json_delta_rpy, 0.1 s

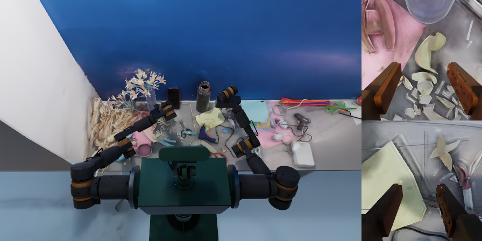R 579 -276 68, 20 0 -98, -1 -100 0, 29. L 544 159 57, 33 24 -91, 57 -82 -1, 39. Camera -186 5 1266, 49 1 -87, 0 -100 -1

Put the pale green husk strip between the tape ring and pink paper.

{"right": {"grip": 0.39}, "left": {"position": {"x": 4.5, "y": -4.1, "z": 0.2}, "rotation": {"roll": -0.6, "pitch": -0.6, "yaw": -0.6}, "grip": 0.56}}
